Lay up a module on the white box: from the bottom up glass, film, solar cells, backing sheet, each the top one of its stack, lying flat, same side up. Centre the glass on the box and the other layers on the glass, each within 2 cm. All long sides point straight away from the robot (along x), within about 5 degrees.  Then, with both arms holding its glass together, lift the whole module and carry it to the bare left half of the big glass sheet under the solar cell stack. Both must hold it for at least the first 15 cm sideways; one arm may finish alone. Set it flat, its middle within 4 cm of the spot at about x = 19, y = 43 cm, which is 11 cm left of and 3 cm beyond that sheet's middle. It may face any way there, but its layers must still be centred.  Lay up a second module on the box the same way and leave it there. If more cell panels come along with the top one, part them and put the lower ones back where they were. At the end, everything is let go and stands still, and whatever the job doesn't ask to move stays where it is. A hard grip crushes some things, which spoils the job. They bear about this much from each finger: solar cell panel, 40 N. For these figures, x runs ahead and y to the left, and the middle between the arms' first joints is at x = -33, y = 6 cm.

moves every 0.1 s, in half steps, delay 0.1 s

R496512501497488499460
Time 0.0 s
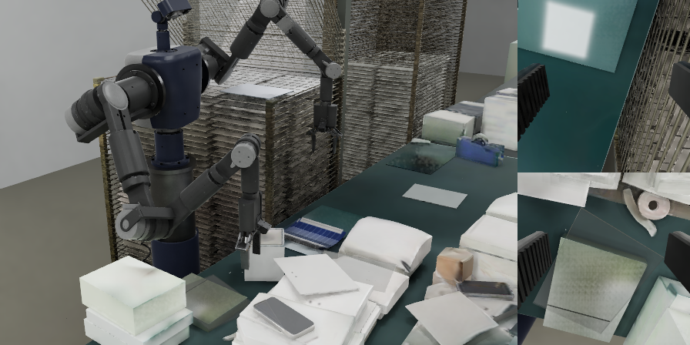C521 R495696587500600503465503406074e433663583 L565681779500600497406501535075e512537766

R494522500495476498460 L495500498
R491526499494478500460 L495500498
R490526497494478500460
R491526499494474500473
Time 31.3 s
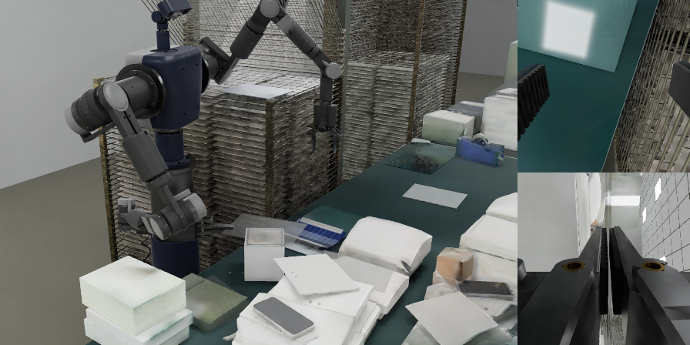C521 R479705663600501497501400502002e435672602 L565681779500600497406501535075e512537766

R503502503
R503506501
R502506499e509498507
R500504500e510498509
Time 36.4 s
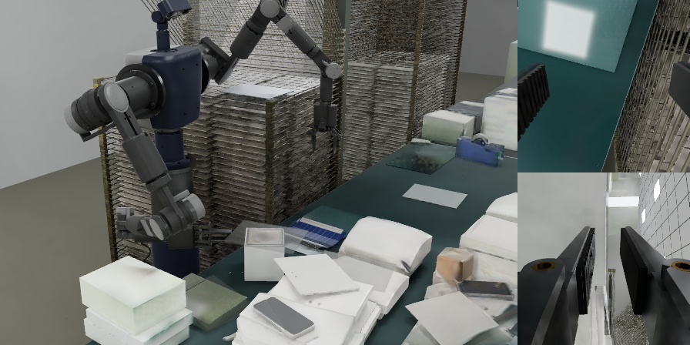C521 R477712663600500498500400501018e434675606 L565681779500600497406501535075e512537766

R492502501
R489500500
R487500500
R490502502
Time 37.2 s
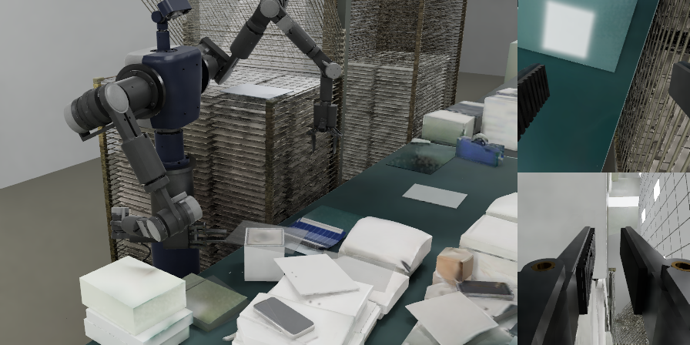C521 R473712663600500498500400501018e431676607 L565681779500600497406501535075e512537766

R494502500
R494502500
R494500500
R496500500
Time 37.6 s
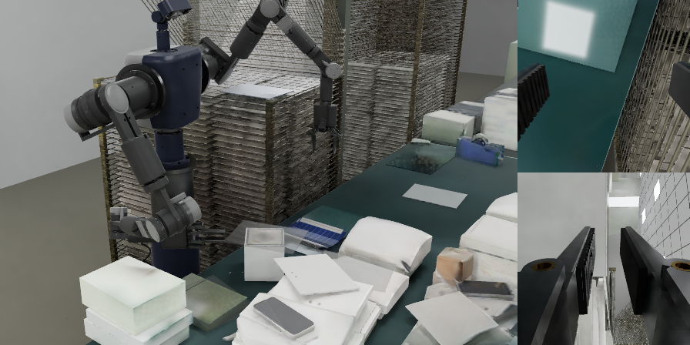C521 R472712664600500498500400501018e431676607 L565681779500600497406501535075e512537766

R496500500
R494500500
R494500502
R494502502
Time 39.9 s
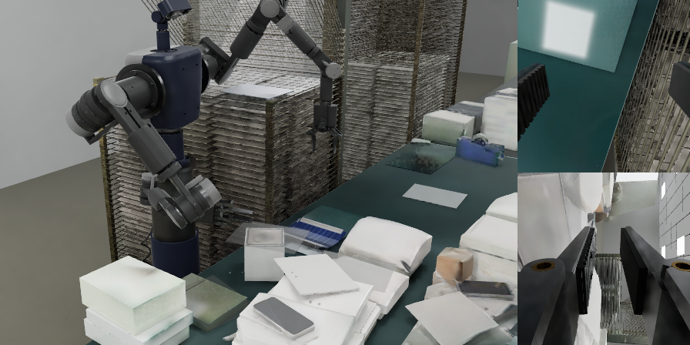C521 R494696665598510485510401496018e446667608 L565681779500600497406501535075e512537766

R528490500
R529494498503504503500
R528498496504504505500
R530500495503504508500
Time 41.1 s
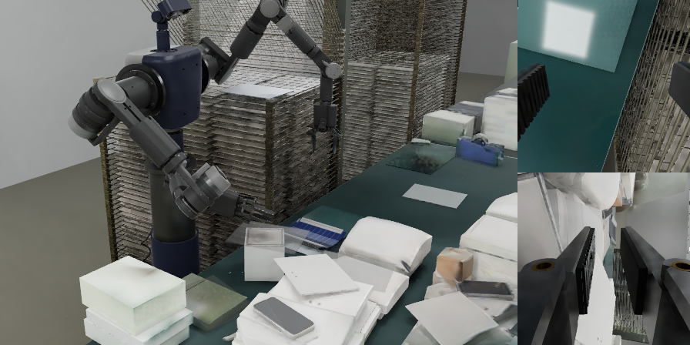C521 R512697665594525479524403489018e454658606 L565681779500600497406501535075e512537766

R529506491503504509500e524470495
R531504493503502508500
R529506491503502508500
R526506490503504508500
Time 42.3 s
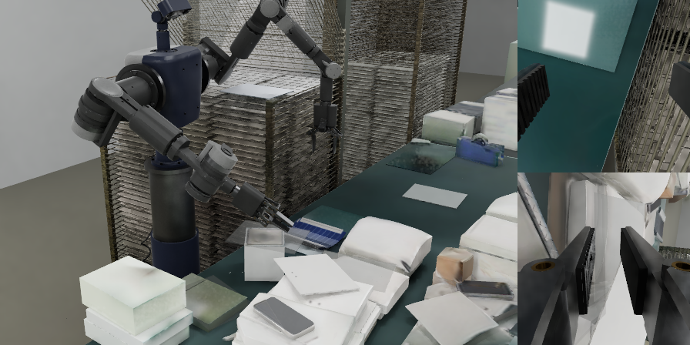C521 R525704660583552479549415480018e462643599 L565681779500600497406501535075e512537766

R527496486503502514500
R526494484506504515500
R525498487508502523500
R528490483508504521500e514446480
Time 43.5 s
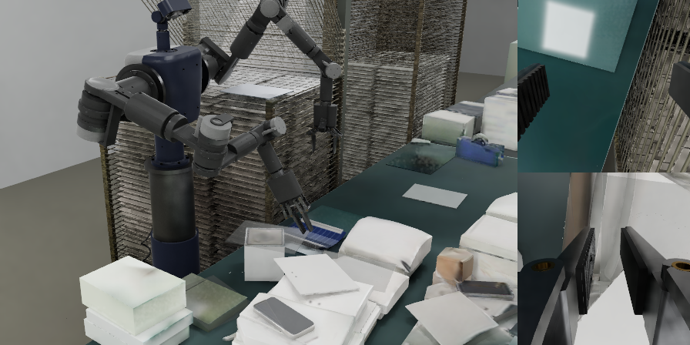C521 R539703652544589486583454468018e467622590 L565681779500600497406501535075e512537766

R525500487508504523500
R526502488506504521500
R526504488506504523500
R526506490508504523500
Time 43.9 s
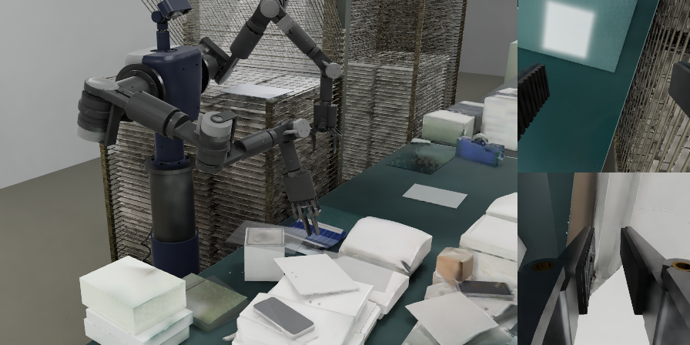C521 R544704649527596490589471464018e469620594 L565681779500600497406501535075e512537766

R518504496505504513500
R514508497504504511500
R517514494504502518500
R520514490505504519500
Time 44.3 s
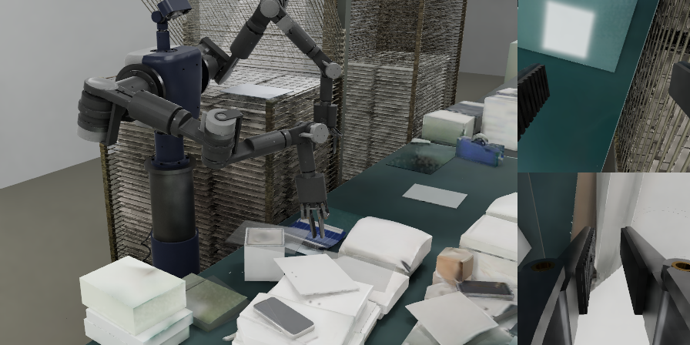C521 R547706647515599494591484462018e472619600 L565681779500600497406501535075e512537766

R515508499504504511500
R507512502
R503518501
R501520502
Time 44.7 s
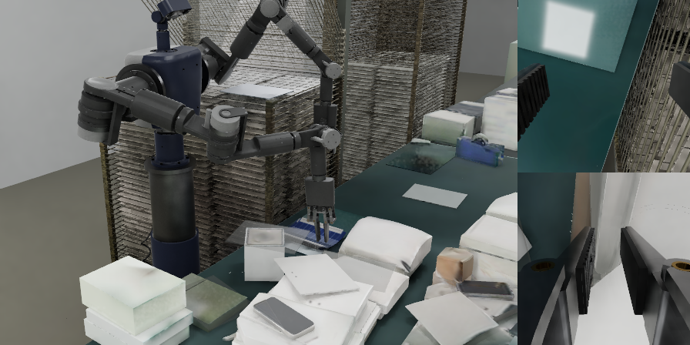C521 R550708646508600496591491460018e475619606 L565681779500600497406501535075e512537766

R501520502
R500518500
R500516500501500502500
R500512500
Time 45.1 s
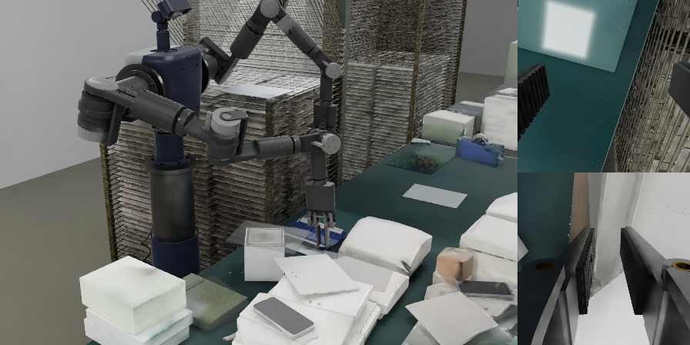C521 R550711647508600496591491460018e475620607 L565681779500600497406501535075e512537766

R501510502
R499510503
R498512501
R500512500
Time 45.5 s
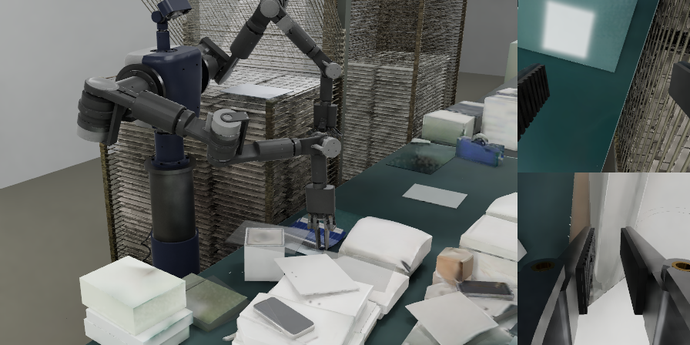C521 R550714647508600496591491460018e475621608 L565681779500600497406501535075e512537766

R500510500
R500508500
R500508500
R498506501
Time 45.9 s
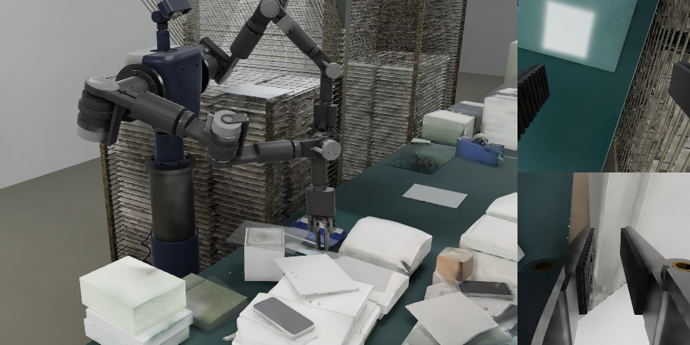C521 R550716647508600496591491460018e474622608 L565681779500600497406501535075e512537766

R498506501
R500506500
R500506500
R500504500
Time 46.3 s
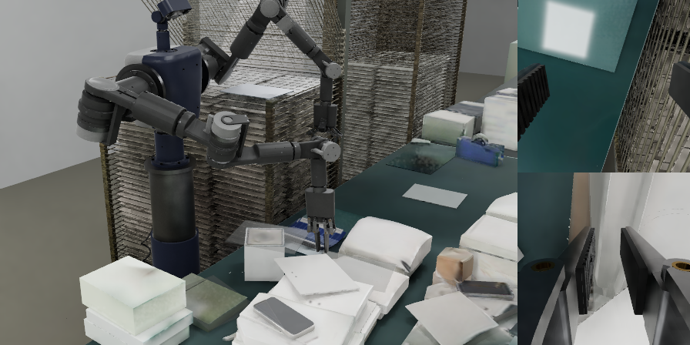C521 R550717647508600496591491460018e474623608 L565681779500600497406501535075e512537766

R501504502
R500506500
R500506500
R500506500
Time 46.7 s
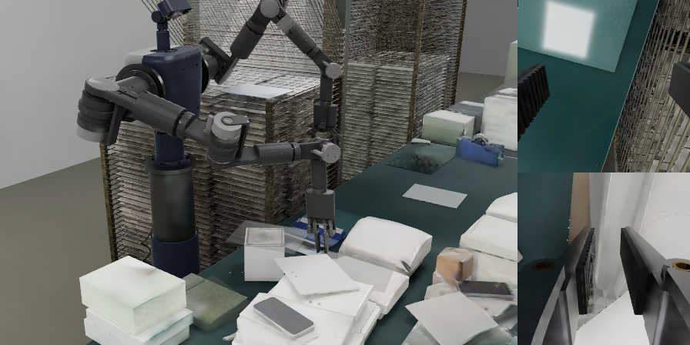C521 R550718647508600496591491460018e474623609 L565681779500600497406501535075e512537766

R500504500
R500504500
R500506500
hold
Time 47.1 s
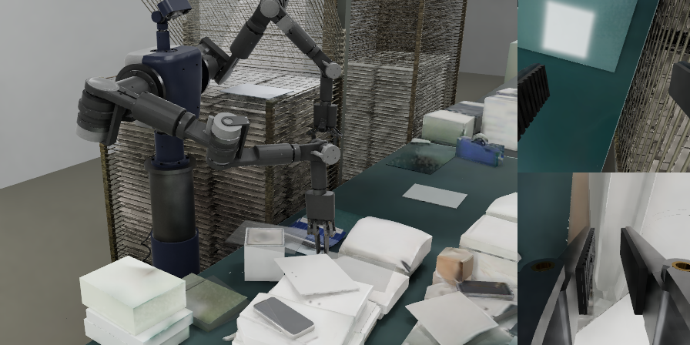C521 R550719647508600496591491460018e474624609 L565681779500600497406501535075e512537766

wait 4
R498502501
R499504503
R498506501
R498506501
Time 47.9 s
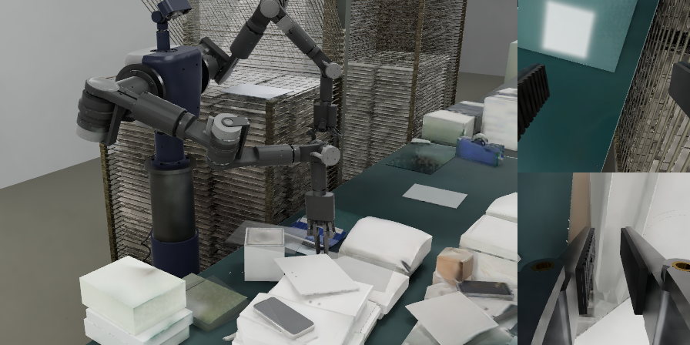C521 R550720647508600496591491460018e474624609 L565681779500600497406501535075e512537766

R498506501
R498504501
R497504503
R498504501
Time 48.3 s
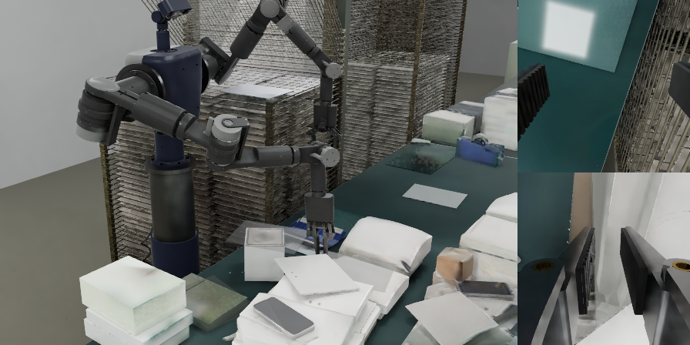C521 R550721647507600496591492460018e474625609 L565681779500600497406501535075e512537766

R498504501
R498504501
R498504501
R498506501
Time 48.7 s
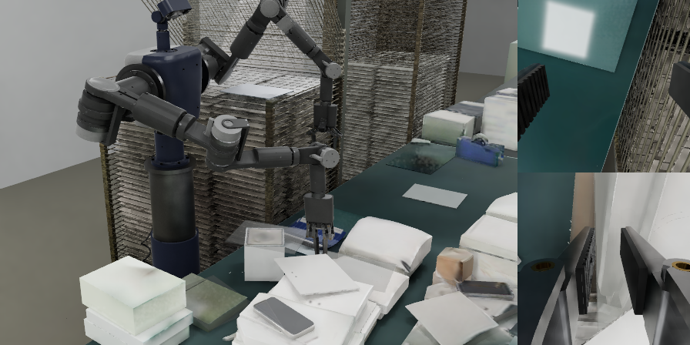C521 R549722647507600496591492460018e474625609 L565681779500600497406501535075e512537766

R501506502
hold
R500502500500500500482
R498500501500500500482
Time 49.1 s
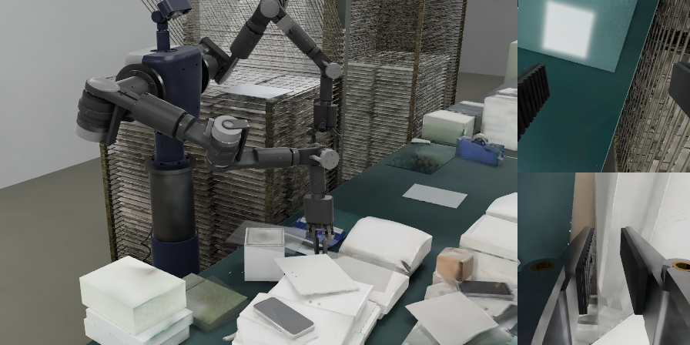C521 R549722647508600496591491460014e474626609 L565681779500600497406501535075e512537766

R500500500500500500491
R500500500500500500493
R500500500500500500493
R500500500500500500493
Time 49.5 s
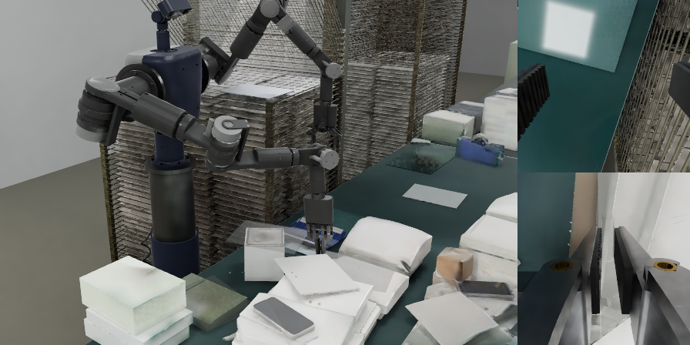C521 R549722647508600496591491460008e474626609 L565681779500600497406501535075e512537766

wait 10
R503490501
R504478500
R516474503499500498493
R525472504498500494493
R532472505497500492492
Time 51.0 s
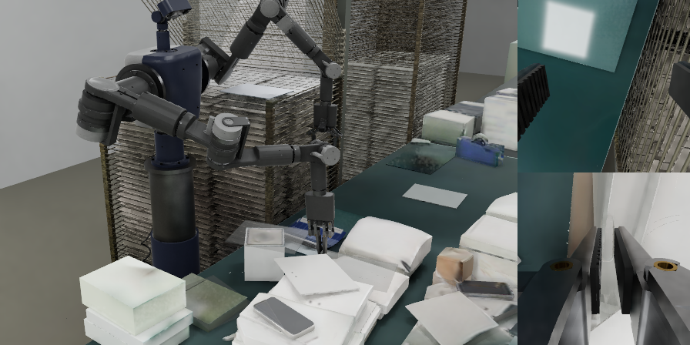C521 R551719647508600495591491460008e475624610 L565681779500600497406501535075e512537766

R536472506497498491492
R539470507497498491492
R538468505497498491493
R539460503496498489493
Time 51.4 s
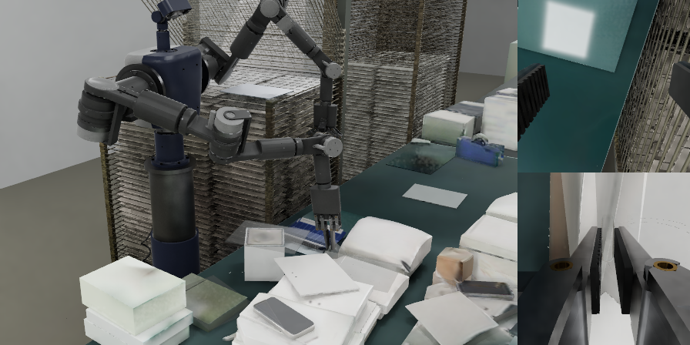C521 R558714647514599492590484459008e476620613 L565681779500600497406501535075e512537766

R537454503493498488493
R535446502494498489493
R530440502497496491493
R527432498497496492493
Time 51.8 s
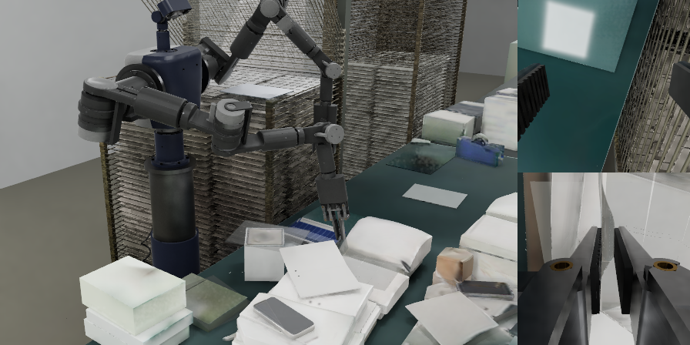C521 R565704647521597489588476460008e478615614 L565681779500600497406501535075e512537766

R523426498497498492492e504476499
R521422499497498492492e504476500
R519424499498498494492
R515454499
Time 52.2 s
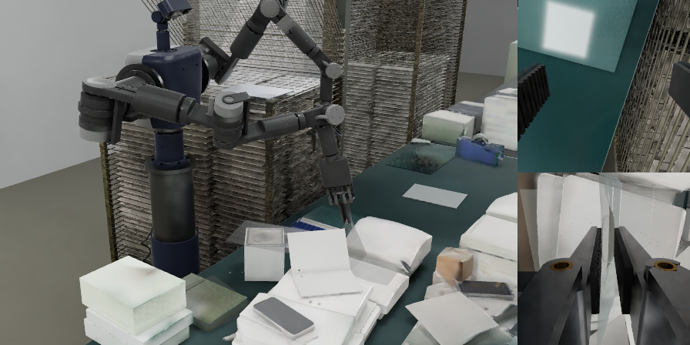C521 R569690647526596487588471462008e478610614 L565681779500600497406501535075e512537766

R506484500
hold
hold
hold
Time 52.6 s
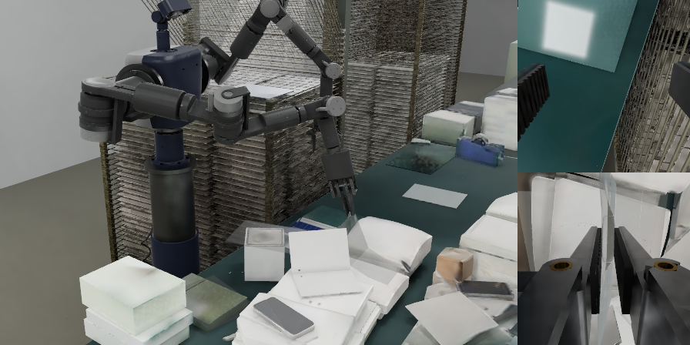C521 R571685647527595487587469462008e479608614 L565681779500600497406501535075e512537766

R493480505
R486460509501500502492
R487448511503500503492
R487448511
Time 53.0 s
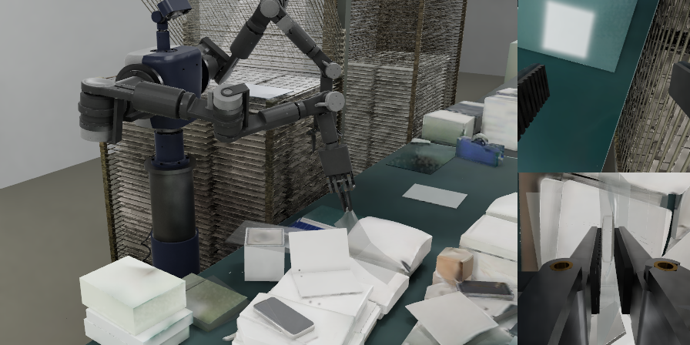C521 R569681649526596488588471462008e479605614 L565681779500600497406501535075e512537766

R483448513501500502492
R481448511501500504492
R477448513501500504492
R476448515501500504492
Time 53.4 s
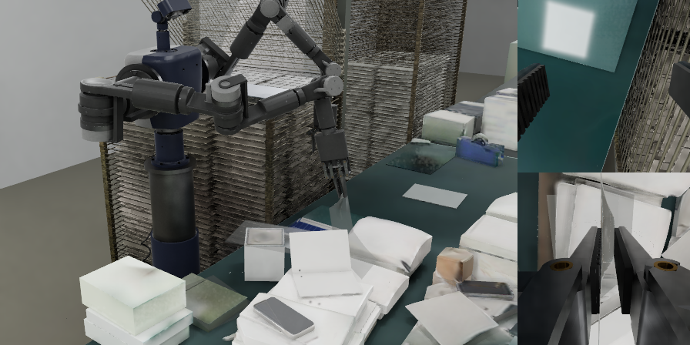C521 R564671652523597489589474462008e479600614 L565681779500600497406501535075e512537766

R472450517504500505492
R468454516504500505492
R472468510502500506492
R476480509
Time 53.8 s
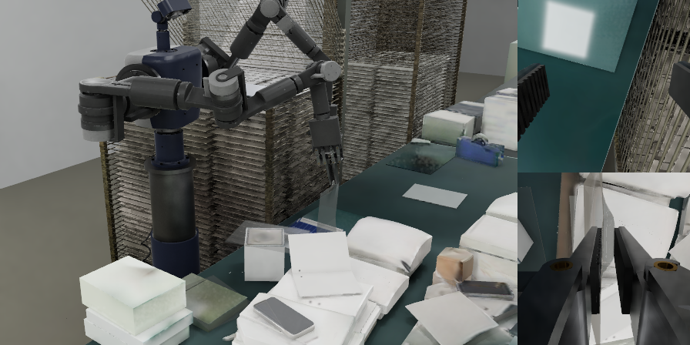C521 R558661655519598491590479462008e479596613 L565681779500600497406501535075e512537766

R478486510501498504492e499506496
R479488508e499508498
R476494511503500503492
R474498510503498503492
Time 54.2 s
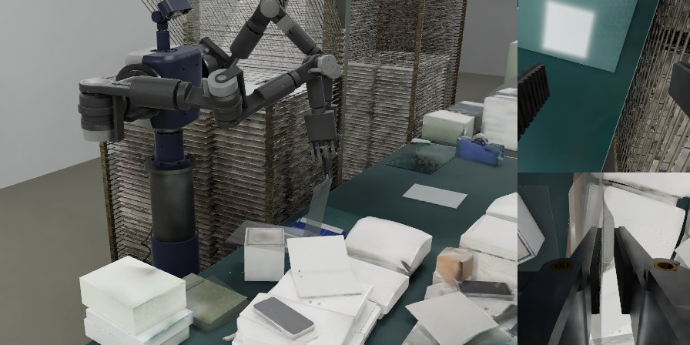C521 R553658657517598492591481462008e479596613 L565681779500600497406501535075e512537766

R473498508501498504492
R475498507501500504492
R485498506
R486500503501498502492
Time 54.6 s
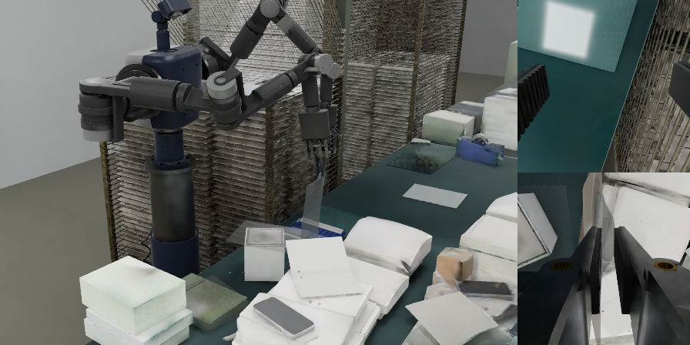C521 R548658659514599494591484463008e479597611 L565681779500600497406501535075e512537766

R481500505501498504492
R479502506
R483502506501500502492
R485502506
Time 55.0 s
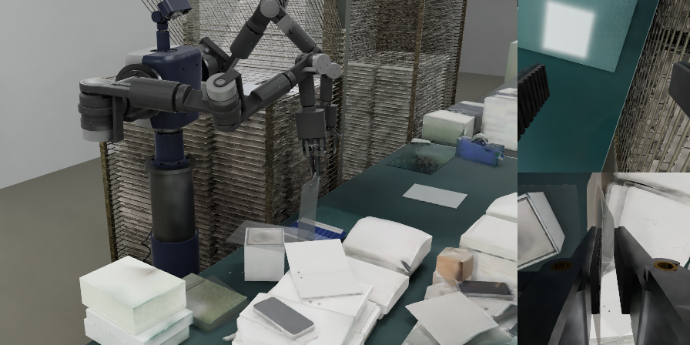C521 R544658660513599494592486464008e479598610 L565681779500600497406501535075e512537766

R484500504501500504492
R488500502
R491500503
R491500503501498502492
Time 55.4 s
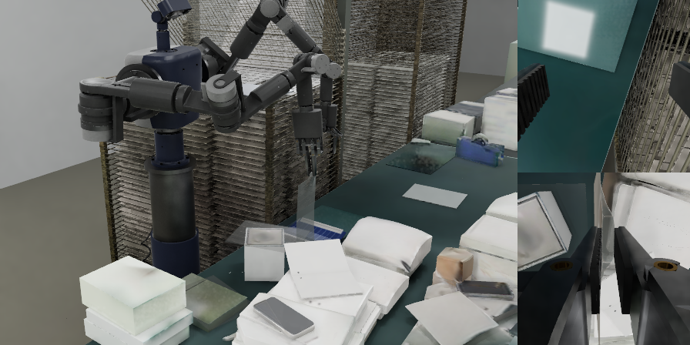C521 R541658661511599495592488464008e479598610 L565681779500600497406501535075e512537766

R490502502
R490502502
R492500503
R492500503
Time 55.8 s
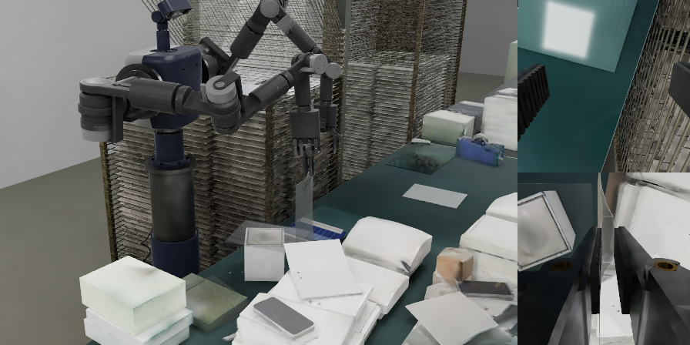C521 R539658661510599495593489464008e478599609 L565681779500600497406501535075e512537766

R492500503
R494502500501500502492
R494500500
R494500502
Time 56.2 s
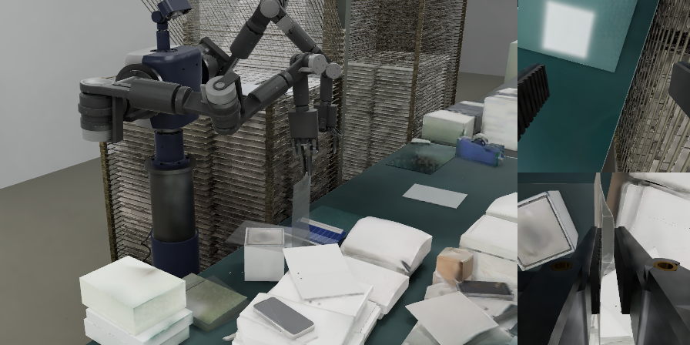C521 R538658662510599496593490464008e478599609 L565681779500600497406501535075e512537766

R496500501
R496500501
R494500502501500502492
R494502502
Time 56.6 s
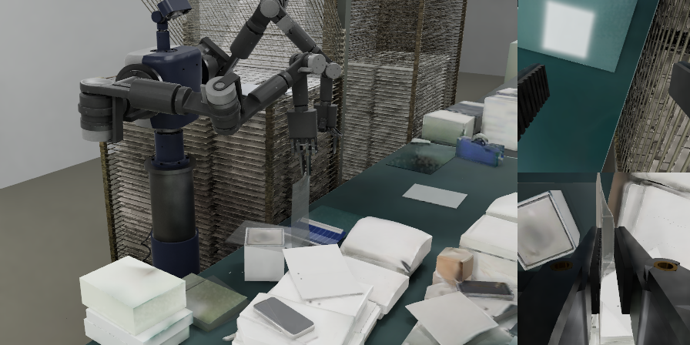C521 R537658662509599496593490464008e478599608 L565681779500600497406501535075e512537766

R496502501
R496500500
R494500500
R494500502501498502492
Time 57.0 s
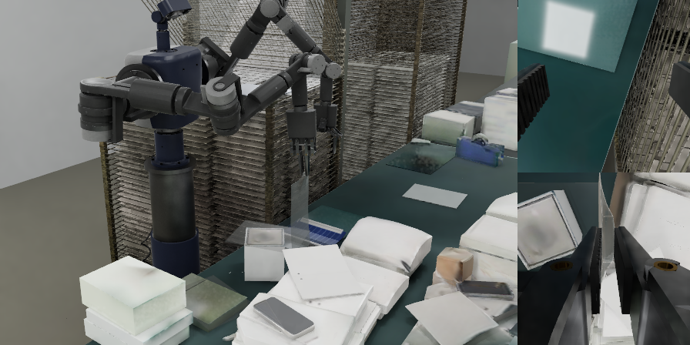C521 R536658662508600496593491465008e478600608 L565681779500600497406501535075e512537766

R496500501
hold
hold
hold
